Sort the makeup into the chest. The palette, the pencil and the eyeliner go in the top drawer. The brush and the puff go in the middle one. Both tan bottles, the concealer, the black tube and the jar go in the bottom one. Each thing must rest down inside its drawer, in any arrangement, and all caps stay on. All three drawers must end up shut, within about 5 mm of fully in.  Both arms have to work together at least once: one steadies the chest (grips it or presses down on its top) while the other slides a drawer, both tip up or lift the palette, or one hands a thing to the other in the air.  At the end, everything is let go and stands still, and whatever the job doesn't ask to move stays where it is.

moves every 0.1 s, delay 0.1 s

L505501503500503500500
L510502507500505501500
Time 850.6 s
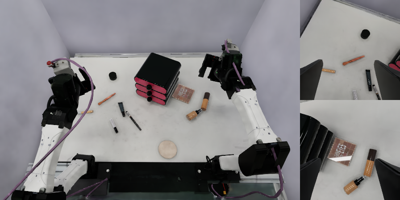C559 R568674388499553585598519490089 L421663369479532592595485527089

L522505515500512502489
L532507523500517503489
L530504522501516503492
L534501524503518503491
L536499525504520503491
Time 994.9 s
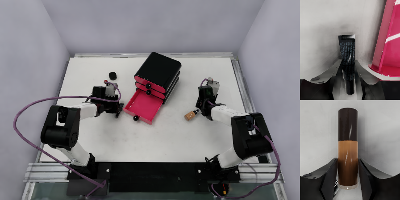C559 R573731379527566570594498466032 L453739376541573554591469472022

R499477505504504500490 L497499494496499501490
R500479506505504500490 L498490494496500501490
R499476509507504500490 L498482494496500501490
R499475511508504501490 L498476494497500501490
R498476511508503501490 L499471497
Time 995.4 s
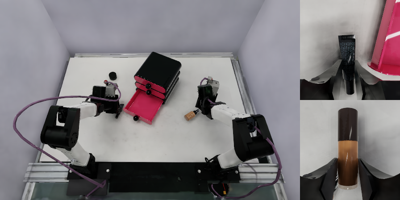C559 R573730378528568568594496466032 L453739374541576551591468474022

R499481509506502501490 L499467503
R500491505503501500490 L500467510505500500490
L501466514507500500490
R500503498 L501466515508500500490
R500504498 L501464516509500500490
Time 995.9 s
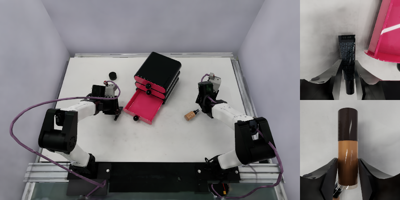C559 R573724381529563572593500463032 L452737370540580545592467477022

R500504498 L501463517510500500490
R500503499 L501462518510500500490
R500503499 L501465518510500500490
R500503499 L501468517510500500490
R500503499 L501471517510500500490
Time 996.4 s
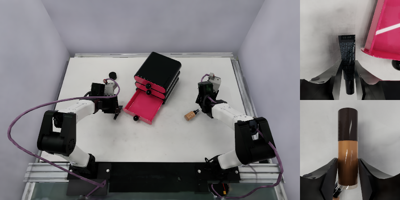C559 R573724381529563572593499463032 L452733370540580545592467477022

R500503499 L501472517510500500490
R500503499 L501472517510500500490
R500503499 L501472518510500500490
R499503499 L501474517510500500490
R500503499 L500483512507500500490
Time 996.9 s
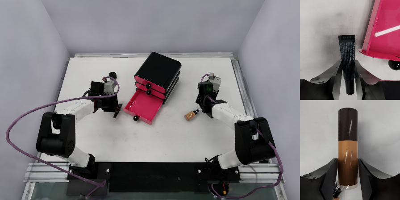C559 R573724381529563572593499463032 L453729372540578548591468475022

R499503499 L499495505
R500503499 L499502501
R500503499 L500503501
R499502499 L500503500
L500502500
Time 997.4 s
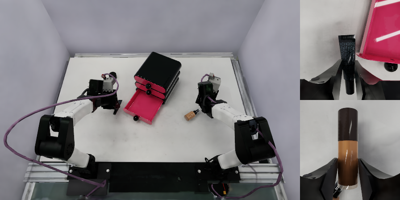C559 R573724381529563572593499463032 L453725374540576552592469474022

L500502500
L500502500
L500502500
L500502500
L500503499
L500503499
L500503499
L500503498
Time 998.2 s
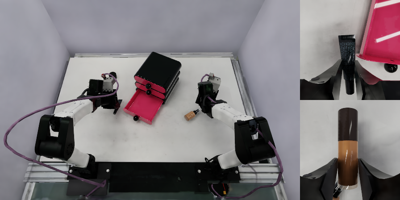C559 R573724381529563572593499463032 L453725374540575552592469474022

L500503498
L500502499
L500502499
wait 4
L504494501500501502490
L507488504501503504490
L517473511504507510490
L527457518507511515490
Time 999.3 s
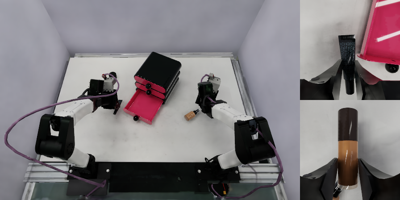C559 R573724380529563572593499463032 L453725375539576552592471473022

L537464518508512518490
L539480511506511520490
L529501501502507519490
L522519497500505518490
L516521500502502514490
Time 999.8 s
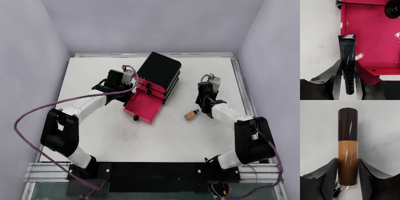C559 R573724380529563572593499463032 L471717379535577552588490454022

L514519503504502511490
L512512506505501508490
L506510507505500505490
L501511507504498503490
L498513505503498501490
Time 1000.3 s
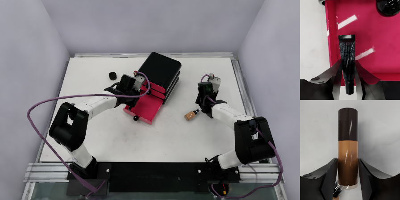C559 R573724380529563572593499463032 L476724379529581552587501450022

L498515502
L498514500
L498512501
L498511501
L498511500
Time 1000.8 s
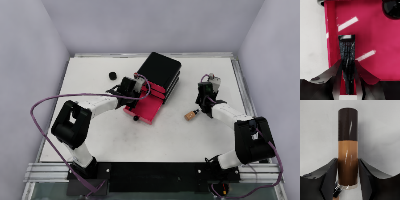C559 R573724380529563572593499463032 L476729380528580553587502451022

L498511500
L497508500
L498505500
L498503500
L497503499
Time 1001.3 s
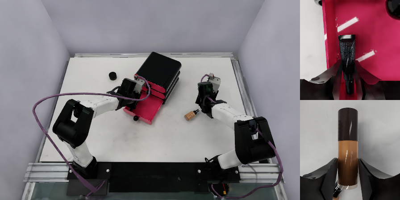C559 R573724380529563572593499463032 L476731380529579553587502451022

L497503499
L497503498
L497503498
L498502499
hold
